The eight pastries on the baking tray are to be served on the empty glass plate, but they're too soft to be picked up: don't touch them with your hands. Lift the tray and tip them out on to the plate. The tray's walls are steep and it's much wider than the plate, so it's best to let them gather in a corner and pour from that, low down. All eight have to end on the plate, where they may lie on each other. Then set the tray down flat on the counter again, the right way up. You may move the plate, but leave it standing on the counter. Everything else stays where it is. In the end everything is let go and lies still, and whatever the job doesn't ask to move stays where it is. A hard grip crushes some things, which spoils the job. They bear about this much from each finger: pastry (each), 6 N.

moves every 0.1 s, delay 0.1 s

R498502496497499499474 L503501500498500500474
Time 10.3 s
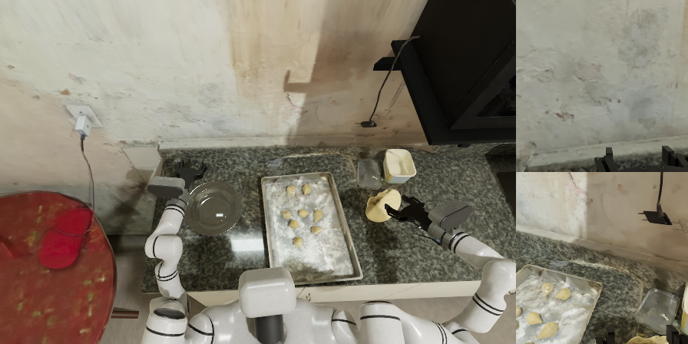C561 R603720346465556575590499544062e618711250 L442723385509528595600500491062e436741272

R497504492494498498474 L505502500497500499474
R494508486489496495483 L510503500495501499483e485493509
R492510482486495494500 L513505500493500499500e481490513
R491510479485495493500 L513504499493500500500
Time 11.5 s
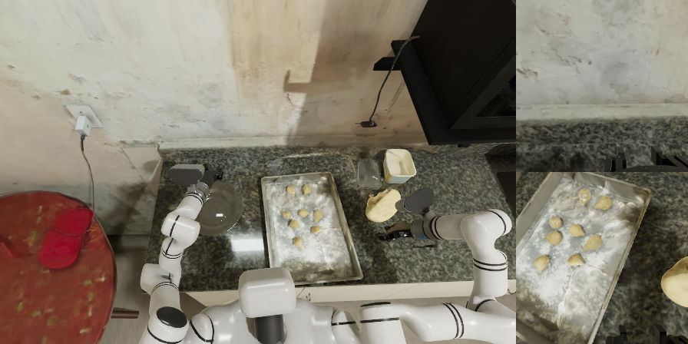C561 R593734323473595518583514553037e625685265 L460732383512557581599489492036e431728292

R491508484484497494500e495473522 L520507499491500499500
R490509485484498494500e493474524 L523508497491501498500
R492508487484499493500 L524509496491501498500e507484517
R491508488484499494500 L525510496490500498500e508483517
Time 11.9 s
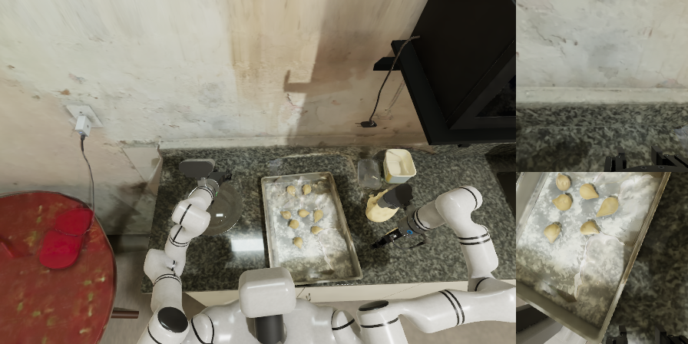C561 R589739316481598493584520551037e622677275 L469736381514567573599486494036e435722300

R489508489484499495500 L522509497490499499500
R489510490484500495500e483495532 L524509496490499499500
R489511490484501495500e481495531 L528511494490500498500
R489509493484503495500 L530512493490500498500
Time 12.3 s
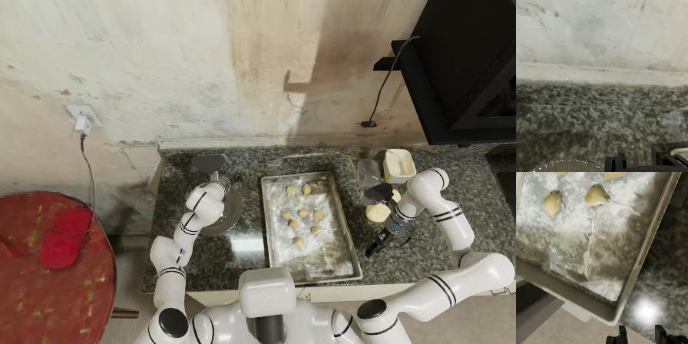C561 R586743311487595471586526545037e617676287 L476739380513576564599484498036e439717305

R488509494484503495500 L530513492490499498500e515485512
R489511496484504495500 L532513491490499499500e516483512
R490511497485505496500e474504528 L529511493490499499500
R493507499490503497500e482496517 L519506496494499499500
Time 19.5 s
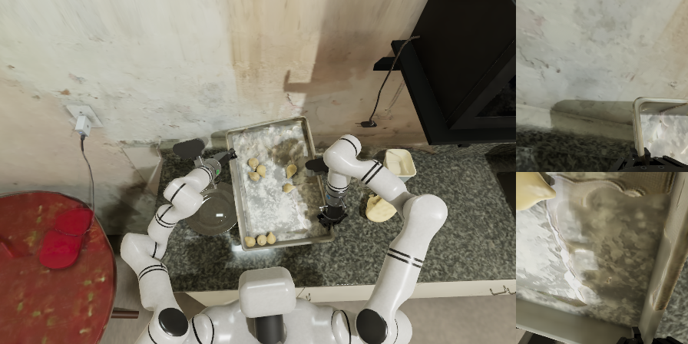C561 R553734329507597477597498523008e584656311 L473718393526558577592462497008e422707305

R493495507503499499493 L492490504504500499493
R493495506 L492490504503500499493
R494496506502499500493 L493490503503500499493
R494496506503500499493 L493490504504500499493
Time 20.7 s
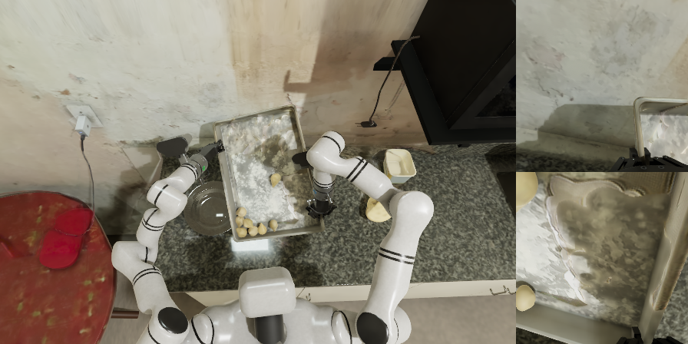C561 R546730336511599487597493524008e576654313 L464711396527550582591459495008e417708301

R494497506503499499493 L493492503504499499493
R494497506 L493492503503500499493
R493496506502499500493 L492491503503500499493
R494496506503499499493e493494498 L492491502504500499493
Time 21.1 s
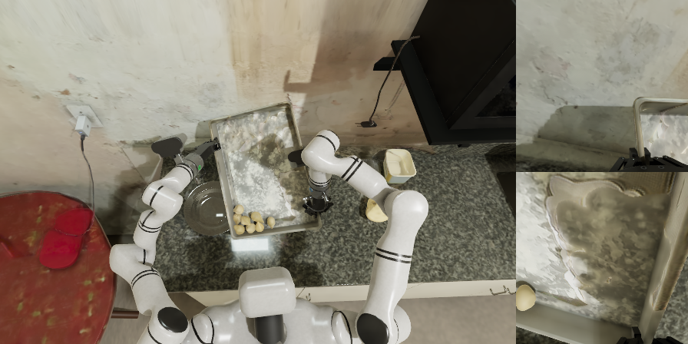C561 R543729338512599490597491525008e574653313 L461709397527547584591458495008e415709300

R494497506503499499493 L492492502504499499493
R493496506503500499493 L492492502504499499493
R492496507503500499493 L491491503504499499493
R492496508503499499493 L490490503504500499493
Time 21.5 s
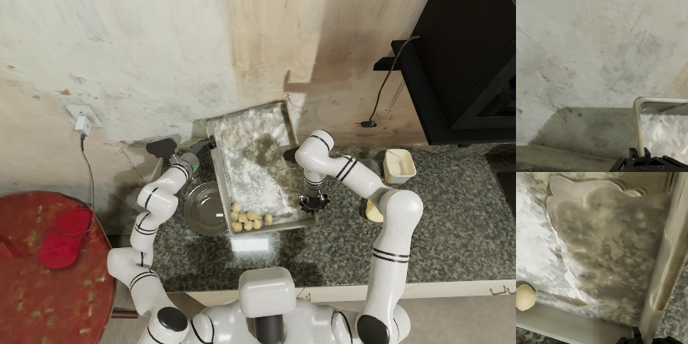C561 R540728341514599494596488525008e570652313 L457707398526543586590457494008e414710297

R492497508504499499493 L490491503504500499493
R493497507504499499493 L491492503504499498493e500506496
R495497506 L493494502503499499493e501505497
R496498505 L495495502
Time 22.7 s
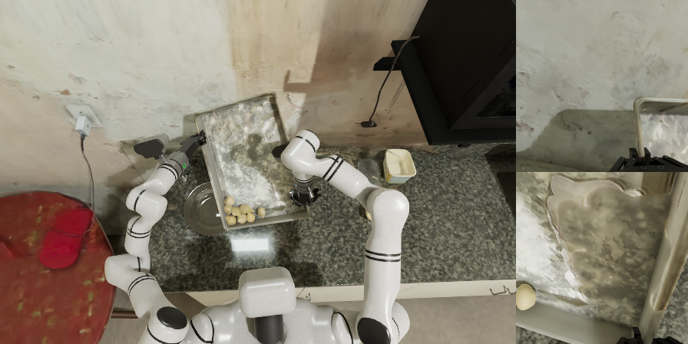C561 R535726345516599501595485526008e564651313 L451703400527537589589455492008e412713294

R501499502 L500496500
R501499502 L500496500
L500497500
L501498500
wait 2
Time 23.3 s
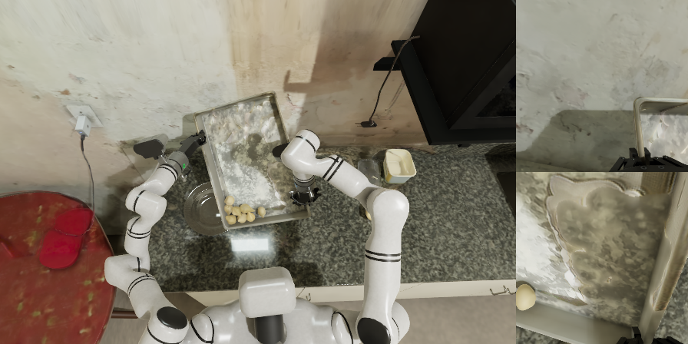C561 R535726346516599501595484526008e563651313 L451703400527536589589455492008e412713294

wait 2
R497498502501500499493 L496499502502499498493
R494496504502500498493 L492498503503499497493
R484493510506499495493 L480497506506499495493
R478490514509499493493 L472497508509499493493
R475490517510498492493 L466501506509497491493
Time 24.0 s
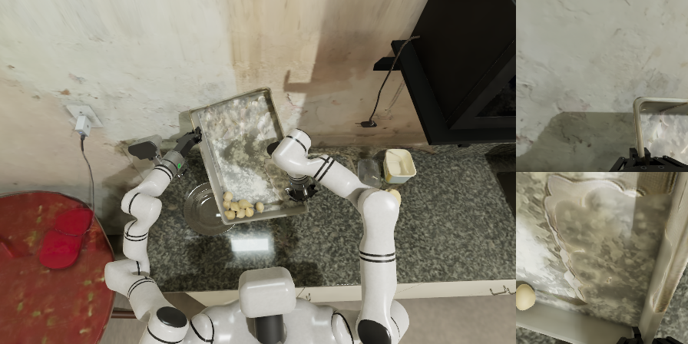C561 R532724350521597508594478524008e557650312 L446700402528527592587452488008e411716291

R476491518510497492493 L465504504509496490493
R479494520511495492493 L466505499510495491493
R483496521512493492493 L469506494510493491493
R483496523512491494493 L468504489511491493493
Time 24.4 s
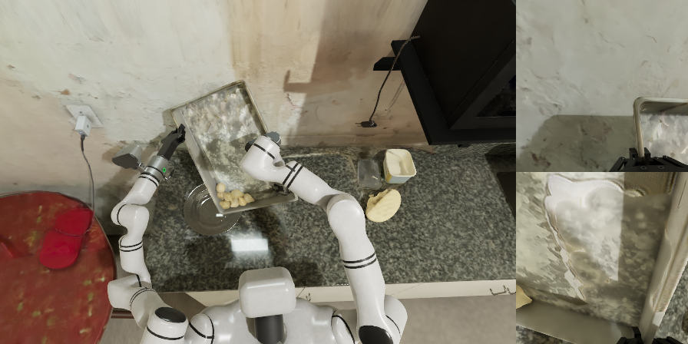C561 R524720358531592523590463524008e541651309 L433699403525510596581444484008e413725281

R482496525512489495493 L467500485512490494493
R488498516507493497493 L479500489507493496493
R487497515505493498493 L481498489505493497493
R482494521507491499493 L475490486507491499493
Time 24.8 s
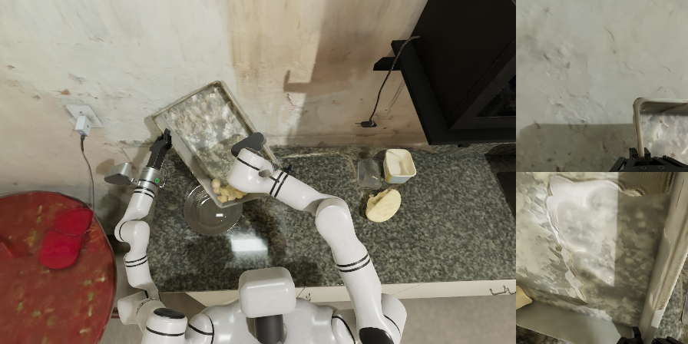C561 R518718368533585540584454529008e536652307 L422699399513495599579441487008e418734272

R479493523508490500493 L472488484508491499493
R478493521508490500493 L473490482508491499493
R477492521508490499493 L473490479508490499493
R479492519507491499493 L476491481506491499493
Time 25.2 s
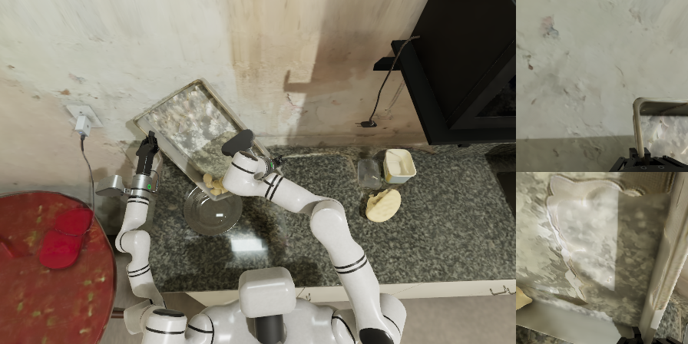C561 R509715378526580554579450536008e534653307 L409693392499483599580441491008e422738266

R482493514507492499493 L480495480506492499493
R483492512507492499493e501503502 L482498476507492498493
R486493507507492498493e503502503 L485503474507492497493
R489496504507494497493 L489506475506493497493
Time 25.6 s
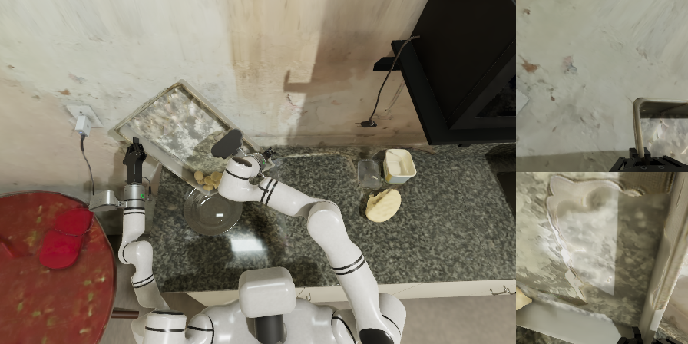C561 R502711383521573565573444539008e533653306 L401691383487474596580441495008e427741259

R491497501506494497493 L492509477506495497493e502502470
R491496499506494498493 L492508477506495497493e495498469
R491497498506494499493 L492509477505495497493
R492498498505495499493 L494507477505495498493
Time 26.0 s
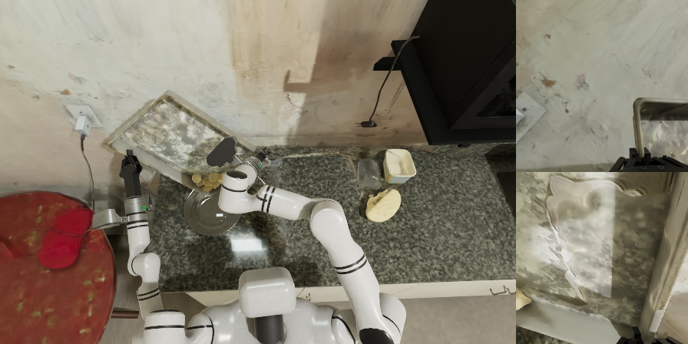C561 R500710383519568571569439539008e534652306 L398694375479467592578438496008e428742249

R493498498505495498493 L496507477505496498493
R493498498506495499493 L497507477505496498493
R492497499506493500493 L497505476505494499493
R493498500505493500493e511501507 L499504476504494500493
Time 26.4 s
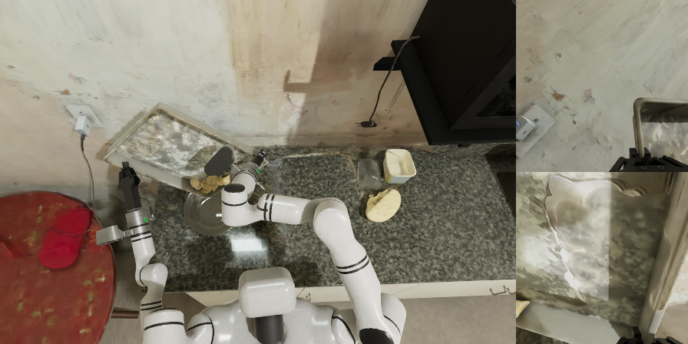C561 R497709382515561578564434539008e536651307 L396696365471460587577436497008e428740239

R495499502505493500493e512503508 L502503476504494500493e507498483
R496500502505493501493 L504502476504494501493e507497485
R497500502505493502493 L505500477504494501493
R497500503505493503493 L507499477505493502493
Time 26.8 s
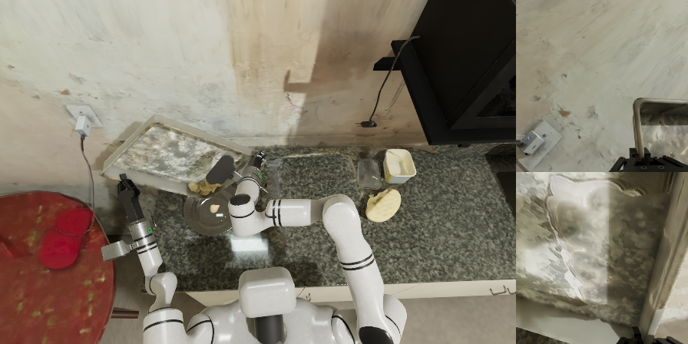C561 R495709382506555583561432541008e541650309 L396696355464454581578438500008e431740233

R498501503504493503493 L509499479504494502493
R499502502504493503493 L509499480504494503493e504498491
R500502502504494504493 L511497481503495503493e500497492
R500504502503494504493e518508510 L512497483503495503493
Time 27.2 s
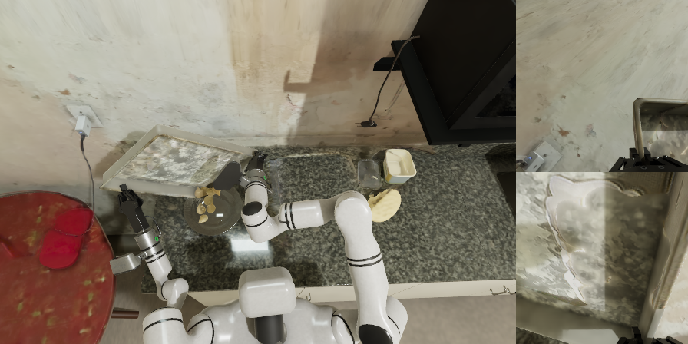C561 R495709383497550587560432542008e548651311 L400694346459448575581441503008e435739230

R501504503503494504493e519511511 L513496484503495504493
R503506502503495505493 L515497486503496504493e500499497
R504507502503496505493 L516497487502496505493e496498498
R504507502502495505493 L516496489502496505493
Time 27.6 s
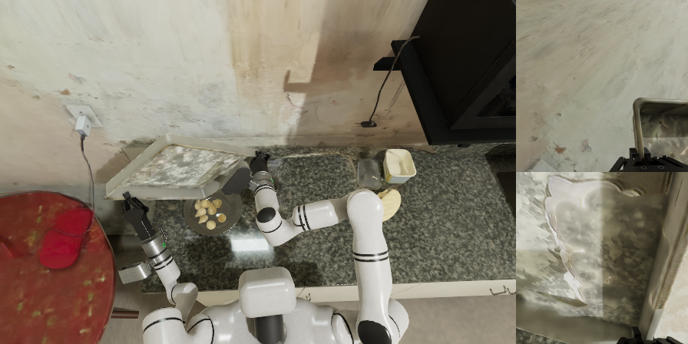C561 R496710384488545588561433542008e555653314 L404692339457442569583445506008e436739228

R505507502502495505493 L518495490502497506493
R506508502502496506493 L519494491502497506493e497500501
R507509503502496507493e523520509 L520494492502497506493e493500503
R508509503502496507493e526523509 L522493493502498507493
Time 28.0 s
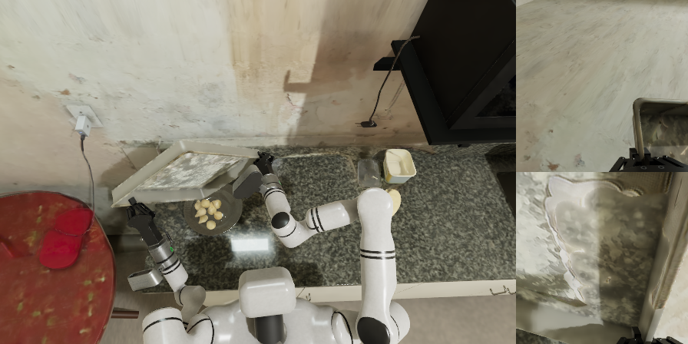C561 R497713385478540589564437544008e563658316 L411689333458435563587452509008e436739228

R510511502502498508493 L524492495501498508493
R510511501501499507493 L523492496501498508493
R507509500501499504493 L515496498500500505493e488499505
R506508499501499504493e513517503 L513497499501501504493e482498506
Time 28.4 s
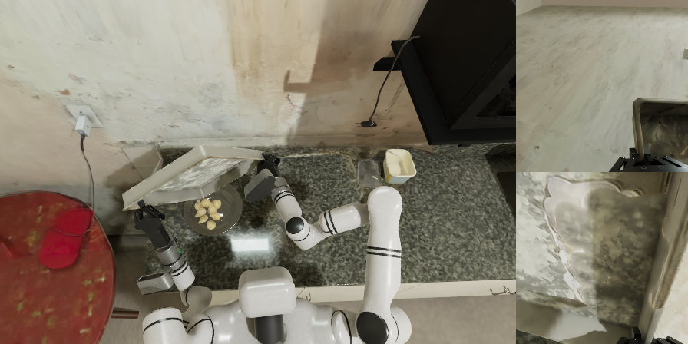C561 R500716386473535590569442544008e571664318 L418686331462430561591460511008e436739229

R506507498501500505493e512519503 L513496499501501505493
R508509498500501505493 L514497500501501505493
R506507497500500504493 L511498499501501504493
R504505498 L508499500e488498505
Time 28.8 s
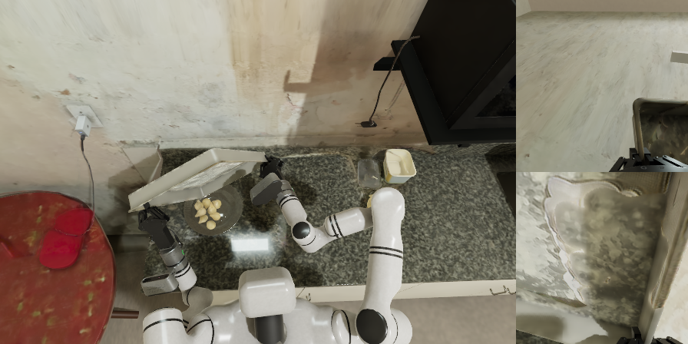C561 R503718385470531590572446543008e575670318 L422684329467426559593465510008e431739231

R503505498500501502493 L507499500500501503493e486498506
R504505497501501503493 L508498501501502504493
R505506496501501503493 L509499500501502504493
R506506497501501502493 L510499500500502503493
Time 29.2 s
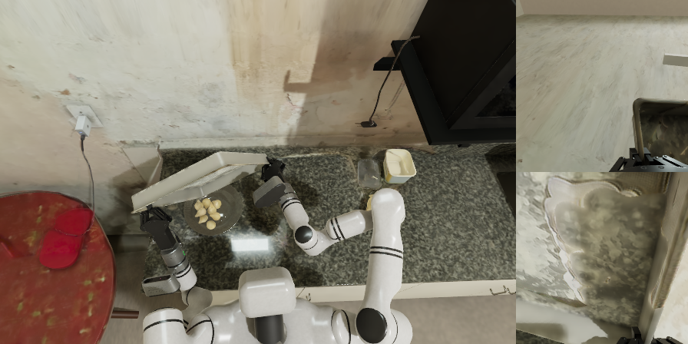C561 R504719384470529591574447541008e576673319 L424684329470424558595469508008e428738233

R503504498 L507500500
R502503499 L505501501e493499504
R501502499 L503500501e493499504
L503500502
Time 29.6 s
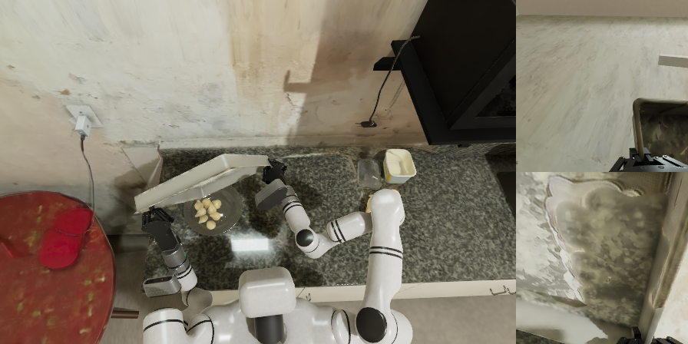C561 R505720383470528591575448541008e576674319 L425684328471424558595470508008e426738233

L503500502
L503500502
L503500501
L502500501
hold
R502498502498501500493 L501497508499502500493
R505496503497503500493 L501493515497503500493
R508491506496504499493 L500489525495505499493
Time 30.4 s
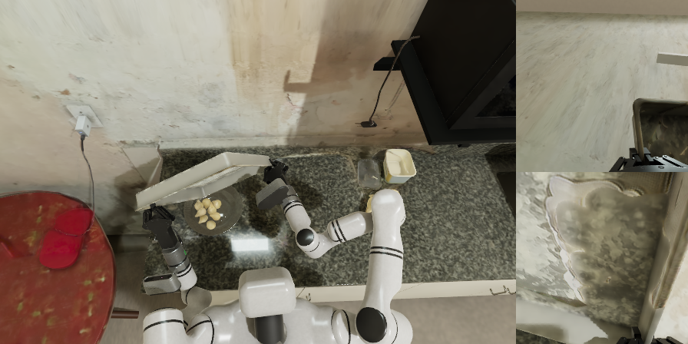C561 R507720384472530591576449540008e577673318 L426682332473425560595470506008e425738235

R510489507495505498493 L499487532494506498493
R509488507495505499493 L499487529495506499493
R509489506495505499493 L500488529494506499493
R511489505494506498493 L501488533493507498493
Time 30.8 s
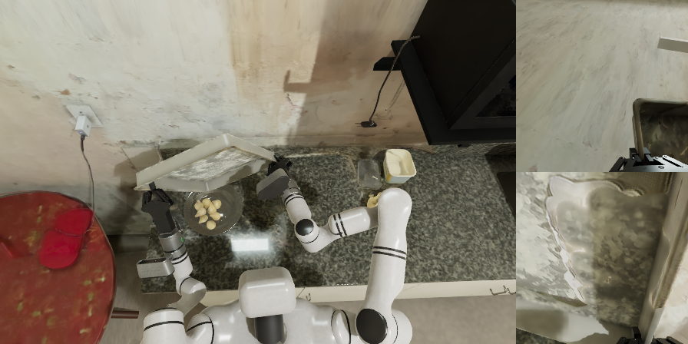C561 R511718386480539590578451539008e577666317 L425677344476431568595469502008e422738239

R513488506494507498493 L502487535493508498493
R507490504496504499493 L502492521496505499493
R509491500496505499493 L503494521495506498493
R513492497493507498493 L502493531492507497493
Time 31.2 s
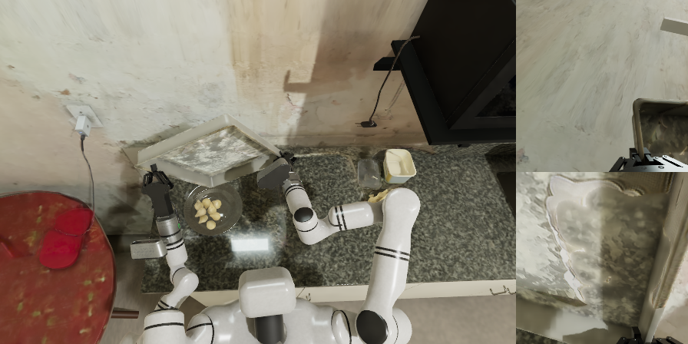C561 R516715386488547588579452537008e576660315 L426674355481438576594467496008e420738245

R514489497493508497493 L504491534492509497493
R517489494491509497493 L507493534492510497493
R519490490490510497493 L509495535490511496493
R514492492493508498493e495493498 L509496526492509497493
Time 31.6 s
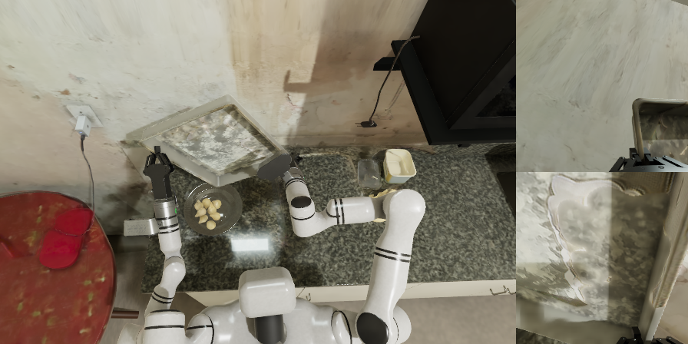C561 R522713383501559581582453534009e574655314 L428672369488450586592462490008e417736253

R515493490492508498493e495495498 L511497525492509497493
R518497484488510498493 L514501531489510498493
R513497488491507499493 L512498523492508499493
R513498487491506500493 L514499520491507500493
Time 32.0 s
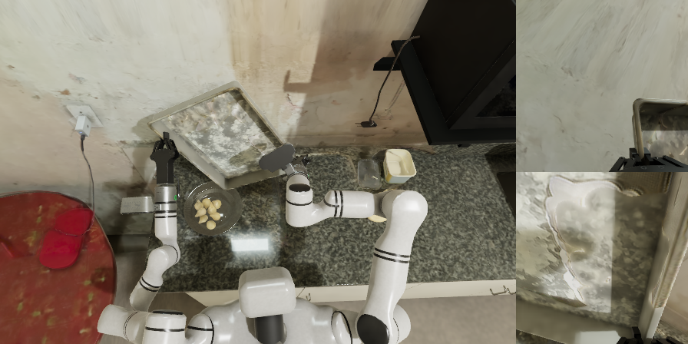C561 R529711379511568572584455530008e572652313 L433672379497462592589457485008e406727263

R519500481487508499493 L520506525487508499493
R514499486491506499493 L516501518492506500493e482471521
R514501485491505501493 L519501515492505501493
R519505479486506501493 L524509519487506501493
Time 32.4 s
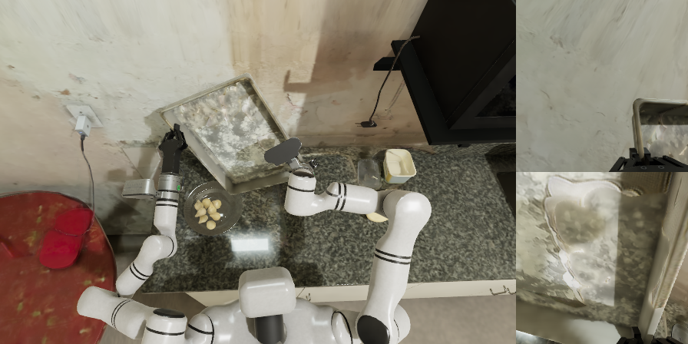C561 R535712372517578560586459529008e572650311 L440675387505476597587454484008e398714272

R515504485490505501493 L520504513490505502493
R513505486490504502493 L520504509491504503493
R518510479486504502493 L526513511486505502493
R515507484489503502493 L522507508490504502493
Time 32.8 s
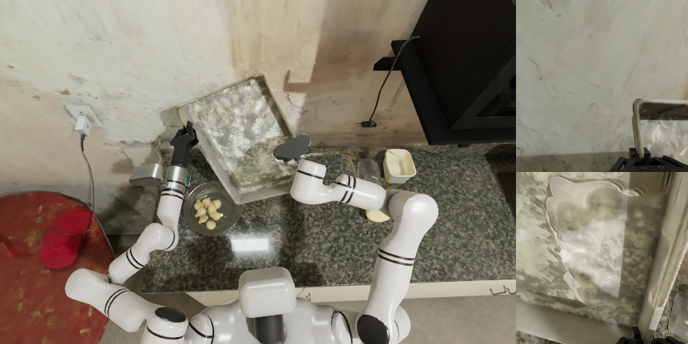C561 R541714365520587546589464530008e575650311 L448680391511492599587453487008e395703280

R513507484490503503493 L521506506491504503493
R517512478486504504493 L526516506487504503493
R514510482489503503493 L521512505490503502493
R512509483490503503493 L520511503491503502493
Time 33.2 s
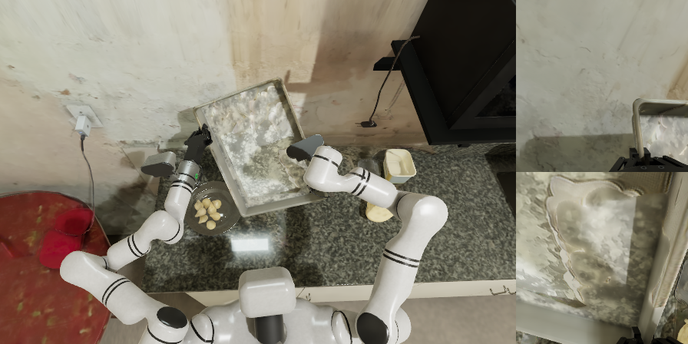C561 R549719356518594528592473530009e580651310 L458686394517510598588455490008e397690289

R514512477487503503493 L523520502488503503493
R513511479489503503493 L521517502490503502493
R512511480490503503493 L521515501490503502493
R514513477488503503493 L523522499488503502493
